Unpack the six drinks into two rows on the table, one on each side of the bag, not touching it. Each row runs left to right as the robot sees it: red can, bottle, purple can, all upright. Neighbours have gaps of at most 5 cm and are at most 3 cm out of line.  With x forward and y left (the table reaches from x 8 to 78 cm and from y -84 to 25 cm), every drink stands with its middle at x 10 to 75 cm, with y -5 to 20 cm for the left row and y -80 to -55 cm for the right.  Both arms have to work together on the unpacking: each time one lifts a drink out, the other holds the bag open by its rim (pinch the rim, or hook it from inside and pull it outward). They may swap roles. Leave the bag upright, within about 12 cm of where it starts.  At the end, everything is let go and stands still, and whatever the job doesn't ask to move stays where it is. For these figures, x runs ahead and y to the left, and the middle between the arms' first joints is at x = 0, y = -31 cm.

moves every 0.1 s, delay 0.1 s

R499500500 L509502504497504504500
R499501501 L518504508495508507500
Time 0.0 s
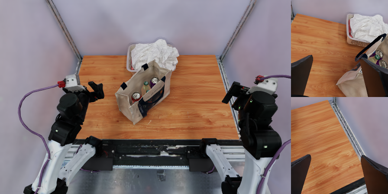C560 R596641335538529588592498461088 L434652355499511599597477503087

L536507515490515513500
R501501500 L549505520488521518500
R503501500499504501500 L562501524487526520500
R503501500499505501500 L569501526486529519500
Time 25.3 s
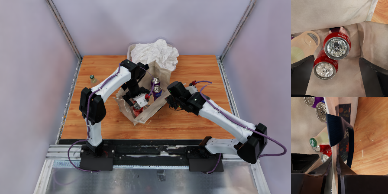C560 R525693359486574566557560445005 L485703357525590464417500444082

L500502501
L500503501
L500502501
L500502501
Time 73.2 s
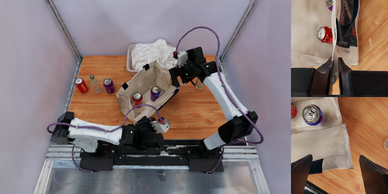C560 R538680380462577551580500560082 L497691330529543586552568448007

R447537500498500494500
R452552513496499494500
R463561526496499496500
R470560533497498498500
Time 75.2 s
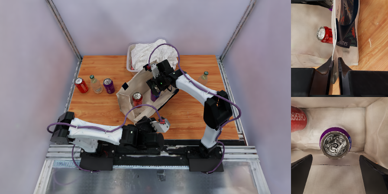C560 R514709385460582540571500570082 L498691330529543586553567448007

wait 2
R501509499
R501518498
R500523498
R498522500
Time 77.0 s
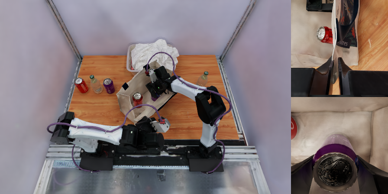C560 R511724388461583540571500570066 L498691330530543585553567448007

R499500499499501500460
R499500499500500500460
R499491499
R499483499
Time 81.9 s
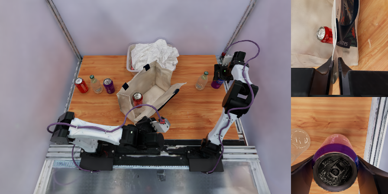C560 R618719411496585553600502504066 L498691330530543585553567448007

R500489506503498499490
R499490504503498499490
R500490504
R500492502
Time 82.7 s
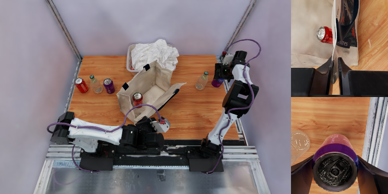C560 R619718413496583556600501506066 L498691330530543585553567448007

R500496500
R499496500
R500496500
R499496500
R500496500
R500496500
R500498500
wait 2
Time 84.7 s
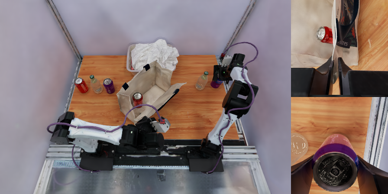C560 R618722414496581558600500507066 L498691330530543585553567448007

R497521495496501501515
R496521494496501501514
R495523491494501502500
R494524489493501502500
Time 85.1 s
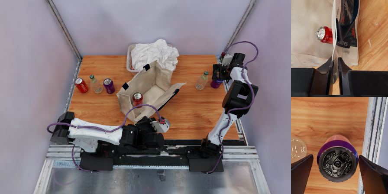C560 R619721416498579561600498507079 L498691330530543585553567448007

R495523487493502502500
R498519490494502502500
R499503487495501501500
R499487485496501501500
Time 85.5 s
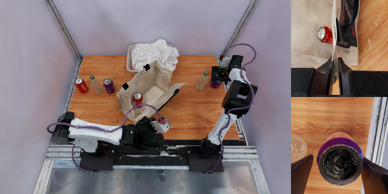C560 R618724414497581559600499506079 L498691330530543585553567448007

R494466475497500499500
R490444467499500497500
R479426460502498493500
R471421455503497490500
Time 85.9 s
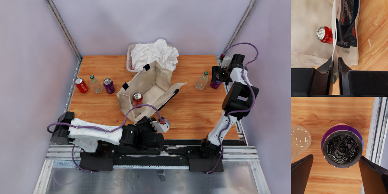C560 R616717408498582557600499505080 L498691330530543585553567448007

R457431453502494491500
R450444454500493493500
R444457458498491497500
R440464461497490501500
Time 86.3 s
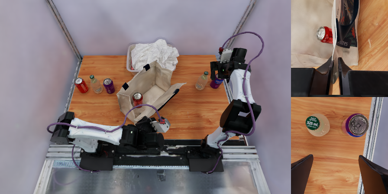C560 R602691397500576565599490512080 L498691330530543585553567448007

R434470467496489504500
R430472471497488506500
R425474477498487506500
R423473481501487507500
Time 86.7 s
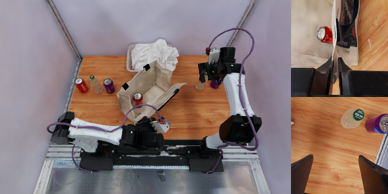C560 R579682388487577562596493528080 L498691330530543585553567448007

R422478484502487506500
R422483487503487506500
R423492489503487505500
R424498493504487505500
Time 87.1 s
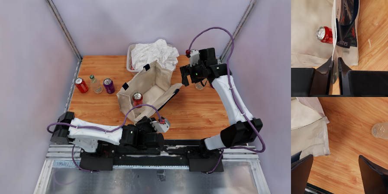C560 R552679381470576558589499547080 L498691330530543585553567448007

R424507496505488504500
R424518499505488504500
R425531500503488502500
R424537503503488502500
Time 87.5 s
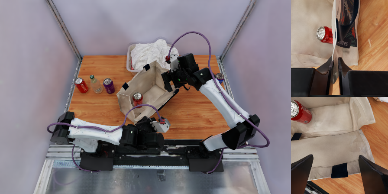C560 R527680374456573553578501563080 L498691330530543585553567448007

R426541504503489502500
R426542503504489503500
R433541504505490503500
R439539506506492503500
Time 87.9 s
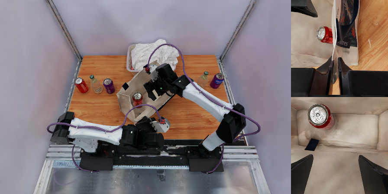C560 R504693369448573544567502574080 L498691330530543585553567448007

R453537508505494503500
R463535509505496503500
R477531510504499502500
R484527510504500502500
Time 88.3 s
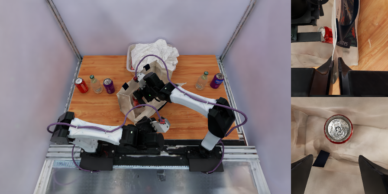C560 R491705367443571541560502580080 L498691330530543585553567448007

R490517510503501501500
R493511509503501501500
R494506509
R496506508
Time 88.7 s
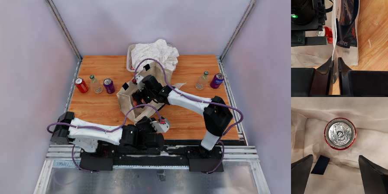C560 R488709368441569542559502581080 L498691330530543585553567448007

R498508507
R498509506
R499508505
R500506503
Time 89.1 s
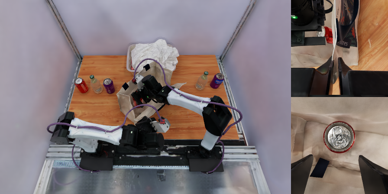C560 R487710369441569543560501580080 L498691330530543585553567448007

R500502502
hold
hold
hold
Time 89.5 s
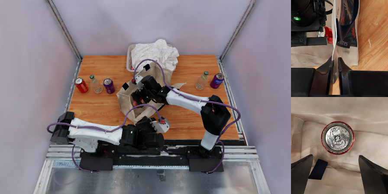C560 R487711370442569543560500580080 L498691330530543585553567448007

hold
R503510499
R505520499
R504524500
R500522503
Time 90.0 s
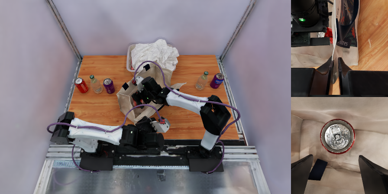C560 R488714369443570543560500580080 L498691330530543585553567448007

R487516512
R478515518
R476514520
R474505521502500502500
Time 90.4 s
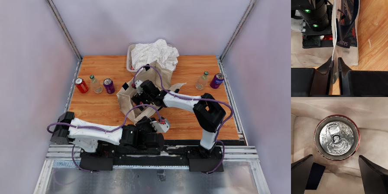C560 R487724370444572541560501580080 L498691330530543585553567448007

R479490518504500504500
R484482514505500505500
R489481511504500505500
R490482509504500505500
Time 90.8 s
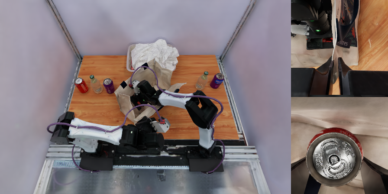C560 R484728373445573541560500580080 L498691330530543585553567448007

R490482509503499504460
R490482509503499504460
R491484508503499504460
R493487505502499504460
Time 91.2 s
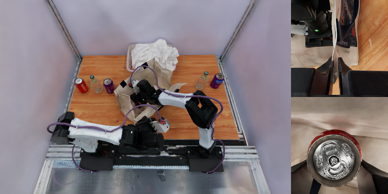C560 R483727374445572542561500580064 L497691330529542586552568448007

R494489504502499503460
R495490503502499503460
R495490503502500503490
R496493502
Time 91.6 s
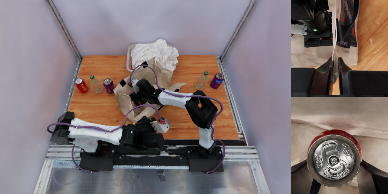C560 R482725375444571543561500580064 L497691330529542586551569449007

R497494502 L502500499
R497494502 L502500499
R498494502
R497494502
R498486502 L502500500499500497494
R498477501 L501500500498500497494
R498460501 L496494506492500491494
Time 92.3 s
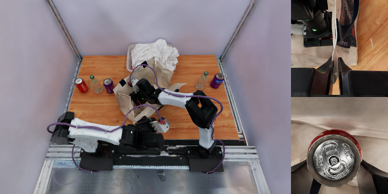C560 R481725375444570543561500580064 L497690330529542586551569449007

R500446500 L491489511486500485494
R502427499 L486485516479500478494
R505414498 L485484519475502474494
R518411493501501501490 L493490513480503479494
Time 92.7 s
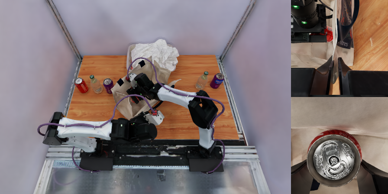C560 R479712378443570543561500580064 L491687334532548581561555443007

R531416490501503501490 L503496505486505485494
R551425487500505500490 L514501498492506491494
R565431489499507499490 L518504495495506495494
R573433497499510499490 L516504496496506495494
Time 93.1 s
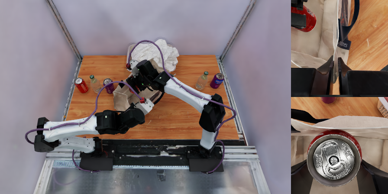C560 R483686377440564547562500579064 L486684338538553576569539439006

R574433503500511500490 L515504496497505496494
R571436511501512500490 L514504497497505496494
R568441517500513500490 L512502497497504497494
R569452525498514498490 L509502498498503497494
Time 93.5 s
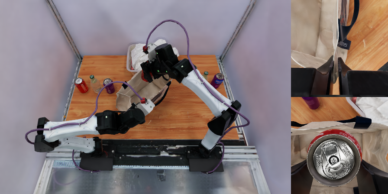C560 R502662383444559558572500570064 L488684337541553574567537436006

R569463532497515497490 L506501499
R569490538493516494490 L503501500
R568516540488517491490
R565540535484517491490
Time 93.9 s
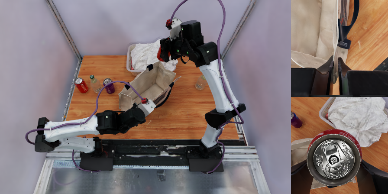C560 R523640396453551572583498555064 L491685337545554572566534433006

R563549531484517492490 L499500501
R559559523486517494490 L498499501
R555565522488517495490 L498499501
R550575518491517497490 L498500501
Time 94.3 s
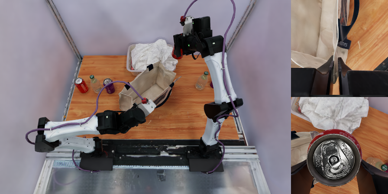C560 R542652407470563572592499539064 L491685337545554571566534433006

R548568516497517499490 L498500501
R544562514503517500490 L498500501
R541558513506517501490 L498500501
R535556513508516501490 L498499501
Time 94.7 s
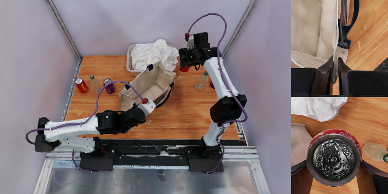C560 R556680409482573566597500526064 L491685337545554572566534433006

R531558512507515501490
R526554510506513500490
R523549508506512500490
R519540507506510500490
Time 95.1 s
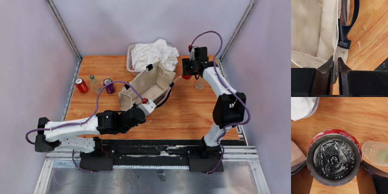C560 R563701411489573568599500515064 L491685337544554572566534433006

R517538505505509500490
R514533503503507500490
R513532501502506499490
R511526499500505499490
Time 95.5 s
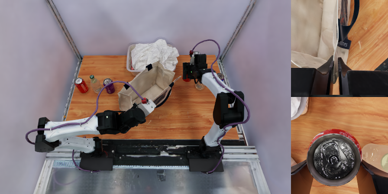C560 R565709413492569572599500511064 L491685337544554572567534434006

R510523497498505499490
R510521495497505499490
R510522494496505499490
R510523493495505499490
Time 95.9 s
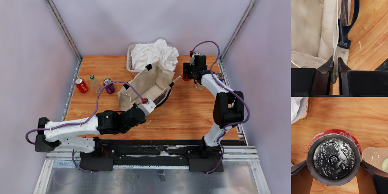C560 R565709415492566575599500510064 L490685337544554572567534434006

R510524492495504499490
R509522491494504499490
R507516493496503499490
R504506497
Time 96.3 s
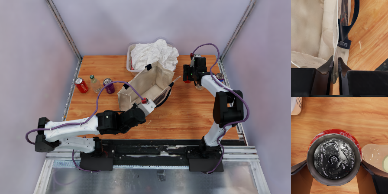C560 R568714413495569573600500507064 L490685337544554572567534434006

hold
R499497500
R499497500
R499497500
R499497500
R499497500
R499497501
R499497500
R499497500
R499498500
R500505499 L498499502498500498494
R502512498 L496498504496500496494
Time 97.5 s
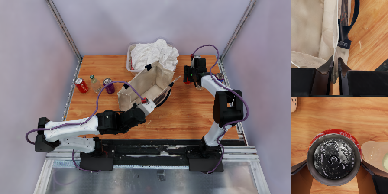C560 R568716412496569572600499506064 L490685337544554572567534434006

R503520497 L495497506494500495494
R504524497 L494497506492501493494
R504525500 L496497504492502492494
R503526502 L497497503492503492494
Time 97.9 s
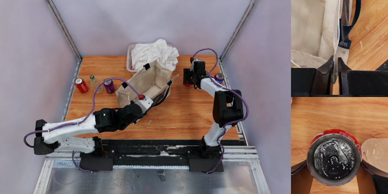C560 R569721410496570572600499506064 L488684340543555571570529435006

R502525504 L498498502492504492494
R501526503 L499498502492504491494
R501520503 L500499502492504491495
R501513502 L500499502492505491495
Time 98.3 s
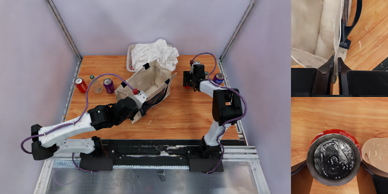C560 R569727410497569573600499505064 L485684342546557568573520434006

R500508502499499500517 L503500499494505493521
R500507502499498500517 L506500497496506495521
R500508501498498500516 L508500495498506496519
R500512496496498500500 L509501495498506497500
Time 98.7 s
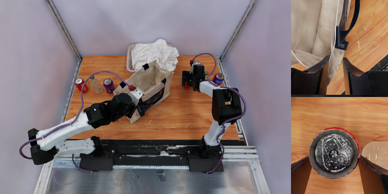C560 R569726413497566575600500505078 L483683343548558566574514434025

R501515493494499500500 L508501495498505497500
R500515492494499499500 L508501495498505497500
R500514492494499499500 L508501496499505497500
R499512493494499500500 L507501497499504497500
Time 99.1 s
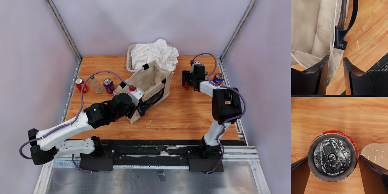C560 R570727413497566575600499505079 L483683343549558565573513433026

R499508494496499500500 L505501499500502497500
R499493491 L500491496
R500478489 L494480492
R500455484 L489467487
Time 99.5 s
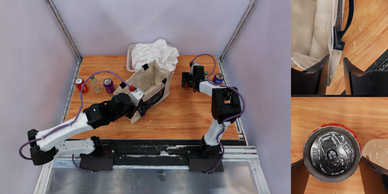C560 R570730411496570571600499506079 L484683342552557563571511431026

R500431481 L484454483
R502413480505500500500 L485449478500499500522
R503407481506500500500 L484454475499497501522
R504421478503500500500 L486467476498496504527
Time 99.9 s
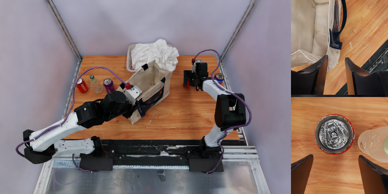C560 R570715406496570571600499506079 L484669337557554561568509428039

R506439473 L488478478498494506513
R507457473 L489492488498493507509
R507466475 L488499496499492506500
R505474482 L486502503500491504500
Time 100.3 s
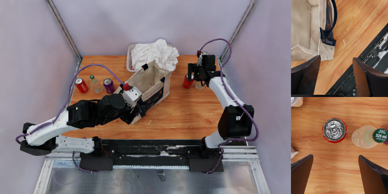C560 R572697401496569572600499506079 L484661329559556559566509425059

R502478488 L488499505500492503500
R501482494503500500500 L490497505501493502500
R500482497504500500500 L491497505501494502500
R500481499505500501500 L494496503501496501500
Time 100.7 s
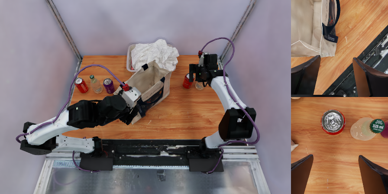C560 R573696397497572569600499506079 L482662329555557561569510428059

R500480500506500501500 L496498503500497501500
R500481500506500501500 L498499501
R501485501505501500500
R501492502
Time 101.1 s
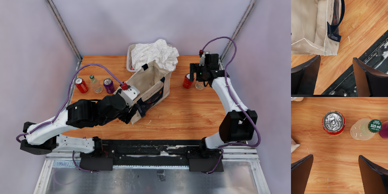C560 R573692397496570571600499506079 L481661330552558563571511431059

R500500502
R500504502
R500504502
R500504502
R500504502
R499504501
R499504502
R500504501
R500504501
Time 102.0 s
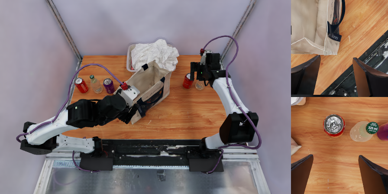C560 R573690397496568573600499506079 L481661330552558563571511431059

R500504500
R500505500
R500504500
R500503499
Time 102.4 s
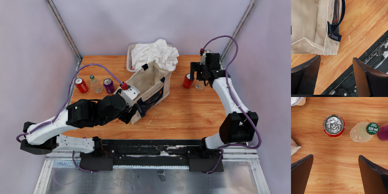C560 R573691397496568573600499506079 L481661330552558563571511431059

R500502499
R500502499
hold
R500502499
hold
hold
R500502499
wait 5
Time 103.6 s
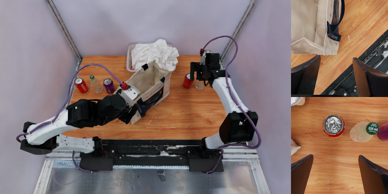C560 R573691397496568573600499506079 L481661330552558563571511431059

hold
